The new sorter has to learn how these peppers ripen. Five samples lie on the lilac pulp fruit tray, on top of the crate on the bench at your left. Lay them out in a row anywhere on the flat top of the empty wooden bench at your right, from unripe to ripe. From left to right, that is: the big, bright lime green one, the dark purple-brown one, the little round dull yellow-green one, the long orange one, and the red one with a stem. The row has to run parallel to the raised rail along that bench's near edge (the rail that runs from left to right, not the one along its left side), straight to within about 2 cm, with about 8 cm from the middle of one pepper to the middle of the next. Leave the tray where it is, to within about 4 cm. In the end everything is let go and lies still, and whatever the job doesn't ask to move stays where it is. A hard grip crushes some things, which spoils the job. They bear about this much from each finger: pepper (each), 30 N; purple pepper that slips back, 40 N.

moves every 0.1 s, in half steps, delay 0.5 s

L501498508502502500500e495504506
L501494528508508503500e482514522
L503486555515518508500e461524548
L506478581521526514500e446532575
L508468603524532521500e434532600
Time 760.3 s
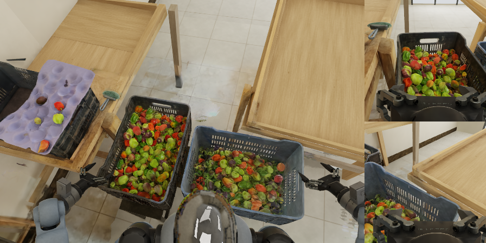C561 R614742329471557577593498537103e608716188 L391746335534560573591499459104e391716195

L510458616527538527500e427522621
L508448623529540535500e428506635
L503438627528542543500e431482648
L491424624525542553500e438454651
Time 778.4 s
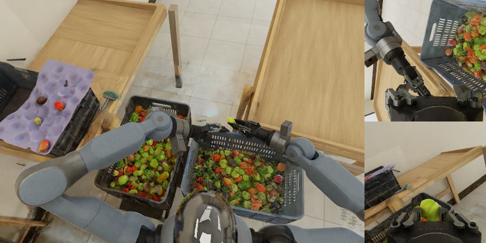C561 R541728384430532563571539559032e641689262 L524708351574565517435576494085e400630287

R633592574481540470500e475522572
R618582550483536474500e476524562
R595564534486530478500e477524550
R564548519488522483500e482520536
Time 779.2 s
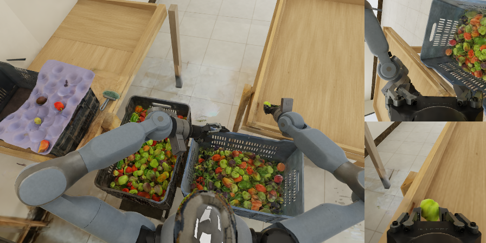C561 R598770424504571571600502492032e633693291 L524708351574565517435576494085e400630287

hold
hold
hold
hold
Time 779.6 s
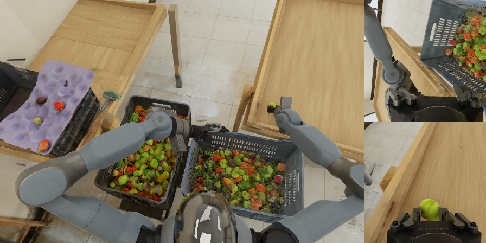C561 R601772425508572569599500489032e631695294 L524708351574565517435576494085e400630287

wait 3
L485498527498492500500e496502500
L438488594494470499500e489506493
L366476675486440499500e477510486
L288468724480418496500e470516479
L353476644488446495500e480510484
L318482630485442492500e480512484
L241488635471422489500e472516479
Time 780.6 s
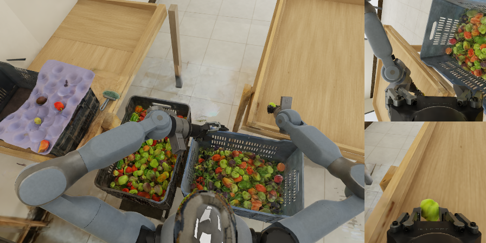C561 R601773425508572569599500489032e631695294 L515707363571566525437575481085e398631286

L296490604481442492500e478514484
L310488565483450488500e481512486
L280498546474440483500e478516482
L263502540476438483500e474520481
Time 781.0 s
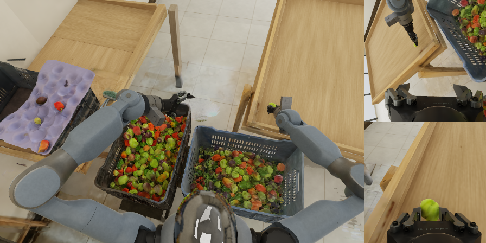C561 R601773425508572569599500489032e631695294 L477704394557569546458572444085e393633283

L360496516487464489500e487510489
L445494506496486496500e496504496
L490498501
hold
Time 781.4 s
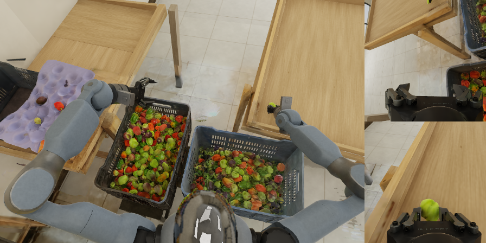C561 R601773425508572569599500489032e631695294 L438703408543572554489563423085e390635280

hold
hold
L483498504498494496500e498504502
L438494520497478490500e492510503
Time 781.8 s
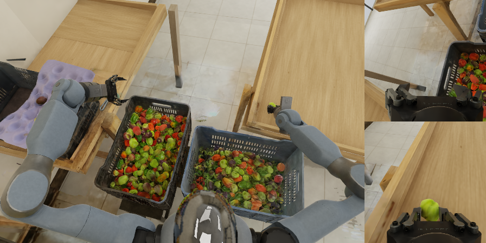C561 R601773425508572569599500489032e631695294 L421703410538574556504559419085e387638278

L374492535494456481500e485520505
L313494539491438471500e479528506
L268494531491426465500e475534506
L238498510490418461500e472538503
L230502483490416457500e472540503
L235502459493418455500e472542501
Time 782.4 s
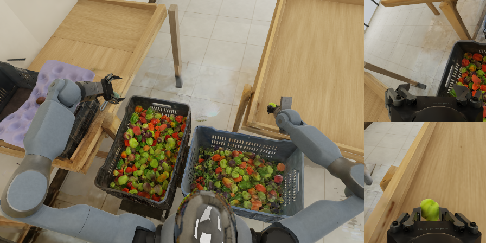C561 R601773425508572569599500489032e631695294 L410701413535572560522556420085e385640278

L255502439496424457500e474540499
L286496430500432462500e478536498
L328494428501446468500e482530498
L375494441502460478500e486524499
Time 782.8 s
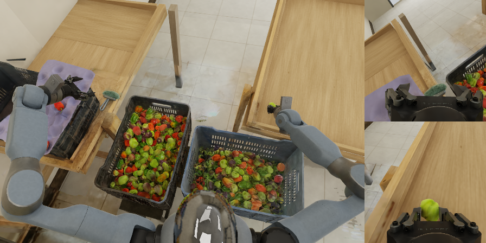C561 R601773425508572569599500489032e631695294 L355701414518569571581531450085e380648279

L423496462501476488500e492514497
L469496485500492496500e498506500
L492498495
hold
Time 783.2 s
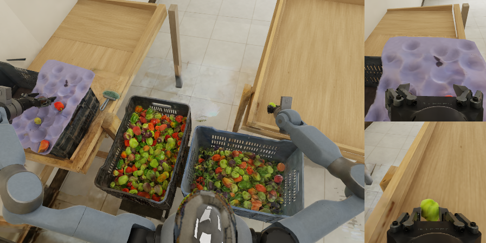C561 R601773425508572569599500489032e631695294 L319701403506566575599506487085e376654279

hold
hold
hold
R500502498 L499512506500500500494
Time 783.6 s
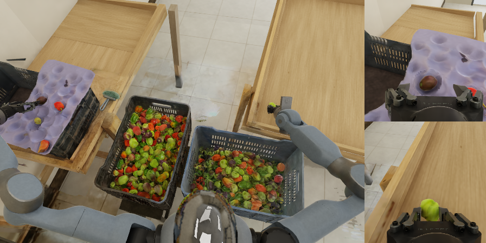C561 R601773425508572569599500489032e631695294 L309700398501566575600501497085e374656279

R500506498 L499522514500500500494
R502508498 L498526518500500500488
R502508500 L496524516500500500488
R502506500e497488506 L497516512500500500488
R502506498e497486506 L497518512500498500488
R500504500 L498518516502500500491
R500506502 L500524516502500500495
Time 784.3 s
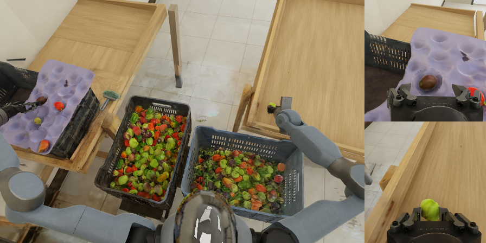C561 R601773425508572569599500489032e631694294 L309704400502566575600501497075e374658281

R500508500 L498526516e506504521
R500508500 L503518512e508500521
R500510498 L499522510
R500512500 L498520518
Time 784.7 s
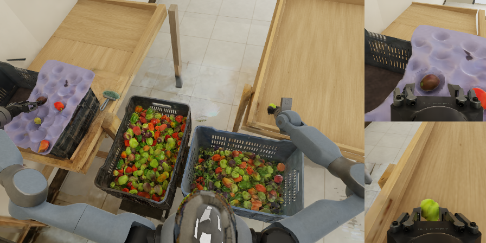C561 R601774425508572569599500489032e631694294 L308708403501565576600501498061e374660284

R500514500 L500520522
R498514500 L500516522
R498510500 L498514516
R498510498 L499514510498500502494
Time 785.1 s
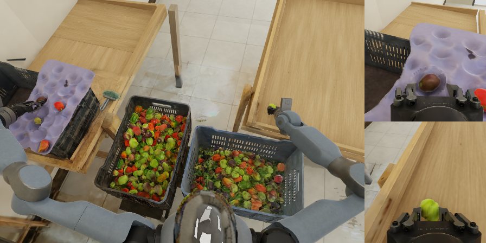C561 R602776425508572569599500489032e631694295 L309713406501565576600501498060e375662288

R500510500e495492508 L499514508498500502494
R500508500500500500514e495492508 L499514506498500500488
R500504500498500498511 L498510500498500500488
R498502498500500500508 L498508498498500500488
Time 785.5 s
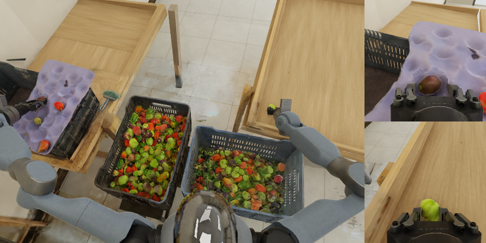C561 R601777425508572569599500489032e631694295 L309715410501565576600501498060e376664291

R498500500 L500508498498500500488
L500508498498500500488
L500506498498500500488
L500506498498500500488
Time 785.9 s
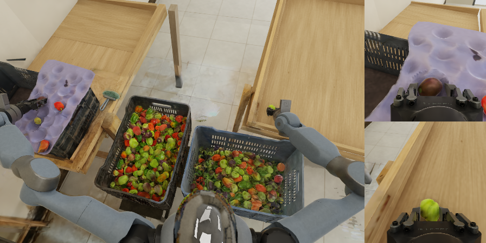C561 R602779425508572569599500489041e630693296 L309716411501565576600501498047e376665293

L500506498500500500494
L500506498500500500494
R499492494500500500518 L502494498500500500494
R499482488500500500518 L502482496500500500504
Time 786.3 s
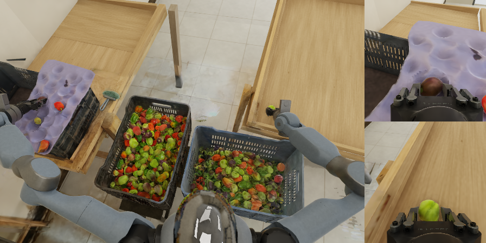C561 R602779425508572569599500489042e630693296 L309716411501565576600501498041e376665293

R500478484500500500512 L504470496
R498476484 L504462500
R496476483 L506456503506502501500
R497480490 L502466502
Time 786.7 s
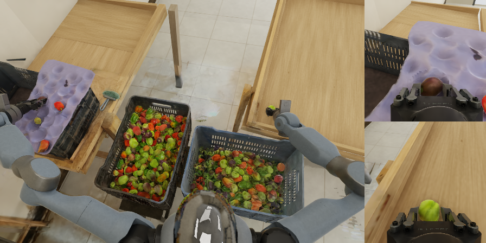C561 R601778425508572569599500489047e631693295 L309716411501565576600501498041e376665293

R497480490 L506468499508500501500
R499478486 L510468497508500501500
R497474486 L515462495510502499500e501468468
R498474484 L515464495510502501500e503470470
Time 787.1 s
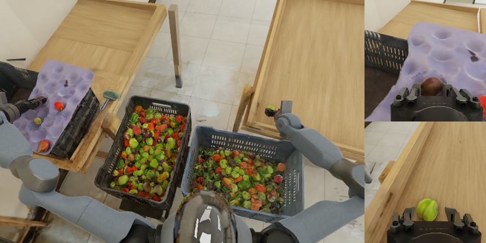C561 R601774421508572569599500489059e632692292 L309712410501565576600501498041e376663291

R496474483 L513466493508500501500
R498474484 L518462498510500499500
R497482492e501486494 L510472499508500501500
R498490498e498488502 L506486501
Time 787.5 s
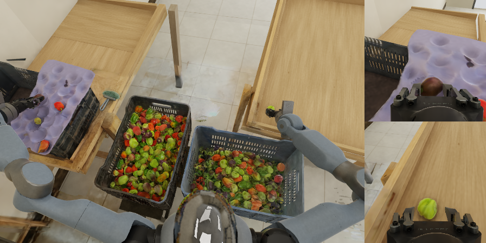C561 R601770418508572569599500489059e634691289 L311706408501561579600501498041e376658286

L500492502
L498490502
L498488502
L500488502
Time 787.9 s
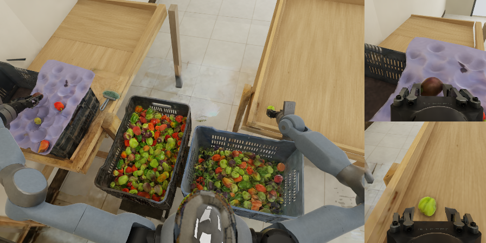C561 R601766415508572569599500489059e635689286 L313702407501558581600501498041e376655281

L500492502
L500494502
hold
hold
L513498509500504500500e501500506
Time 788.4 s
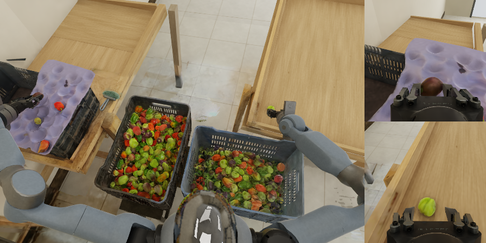C561 R601766415508572569599500489059e635688286 L313702408501558581600502498041e376655280

L555496532500514502500e507496513
L614494562502526504500e514488522
L682492589501540506500e521482530
L743500597501554508500e526480539
L800502595503566510500e534480546
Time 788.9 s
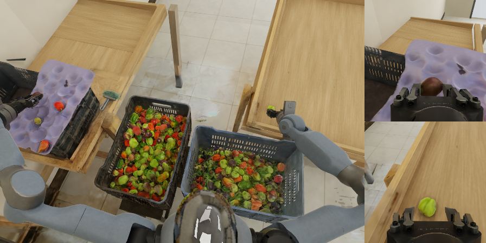C561 R601766415508572569599500489059e635688286 L314701408501558582600502497041e376654281

L846510573503574510500e539480552
L720510534502546504500e525488533
L740516510502550504500e527492535
L821522486505570509500e535494548
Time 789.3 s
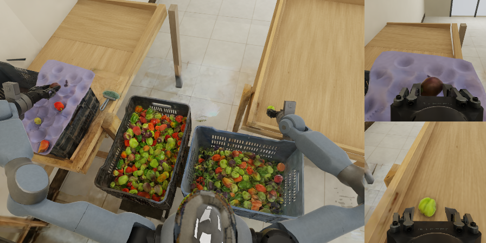C561 R600766415508572569599500489059e635688286 L346699424519557580596507471041e380652286

L759514482502556504500e532492539
L748518449502556504500e530498539
L805528408507574507500e537502550
L749516419504558502500e534498540
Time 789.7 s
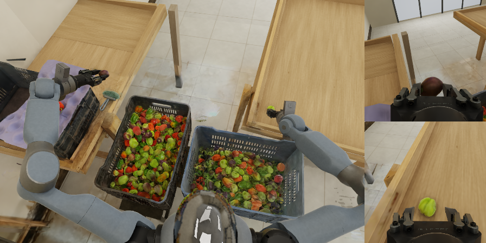C561 R600766415508572569599500489059e635688286 L409701434550557565571516432041e387649296

L712518395504554502500e531502535
L738520353508568503500e536508544
L696512375504554500500e533502535
L647512374504546498500e525506529
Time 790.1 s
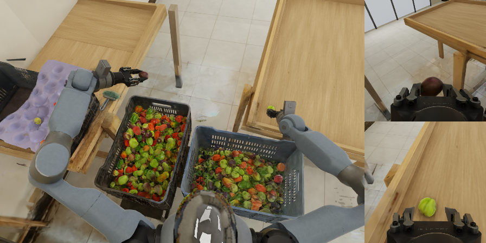C561 R600766415508572569599500489059e635688286 L461703425570557542537522410041e392648303

L652512351508554499500e529510533
L669508318506562497500e538510538
L611506360504544496500e527510527
L557506417502526498500e515508516
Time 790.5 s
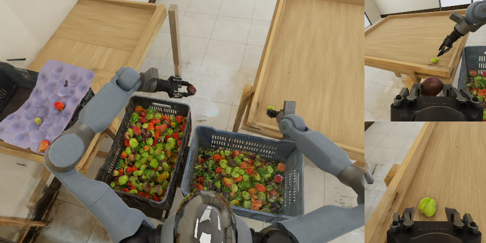C561 R600766415508572569599500489059e635688286 L505706399581557513497526404041e401649312

L524502464500512500500e507502507
L505502492
hold
hold
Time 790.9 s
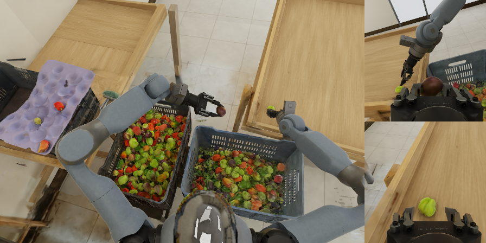C561 R600766415508572569599500489059e635688286 L530707373582556489467531411041e405650317

hold
hold
hold
R499496492500500504500e503496492
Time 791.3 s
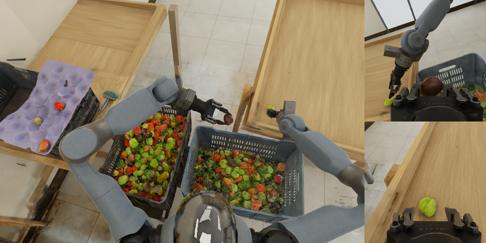C561 R600766415507572569599501489059e636688283 L533707368582556485463531413041e406650318

R491486467499498514500e514490465
R476472435499498532500e526486424
R449456404501496550500e532492387
R411436386503492565500e528510362
R368410376508488579500e519536351
R332380376515484590500e507564356
R317348379521480595500e493586371
R322320387525478591500e480604397
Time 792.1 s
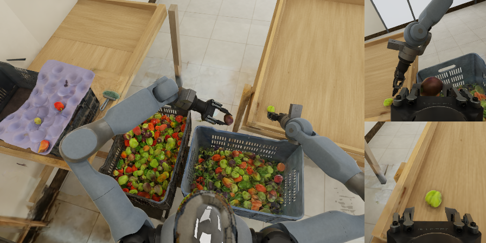C561 R592759400485571569595529491059e639689268 L533707368582556485463531413041e407650318

R340310395526476585500e473610427
R382336412523478567500e474590455
R437400445516486538500e482554478
R474460475507494515500e493522491
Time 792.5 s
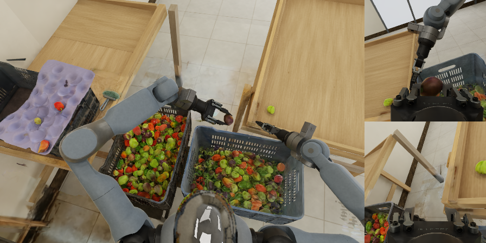C561 R561734377440538571559581506059e640700243 L533707368582556485463531413041e407650318

R495492493
hold
hold
hold
